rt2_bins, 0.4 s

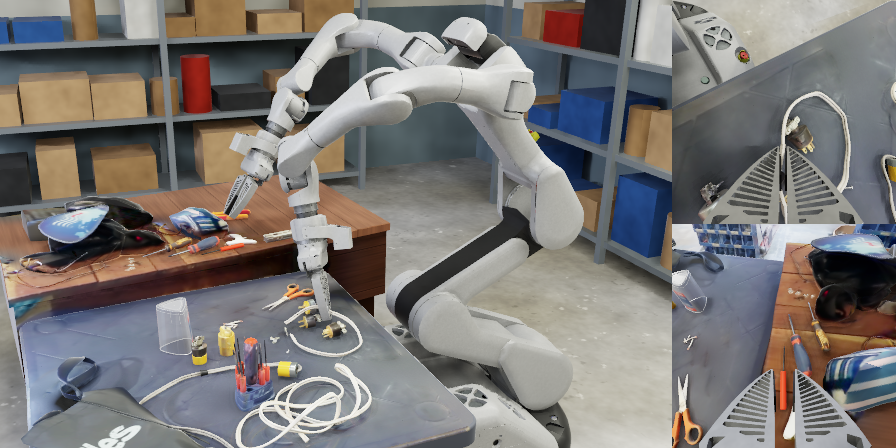R 573 -261 183, 56 14 -82, 23 -97 -1, 24. L 445 148 40, -7 32 -94, 50 83 25, 6. Camera 989 1682 864, -33 -88 -34, -94 35 0

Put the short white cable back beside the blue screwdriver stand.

0 128 128 128 128 128 128 201 128 128 132 128 128 128 250
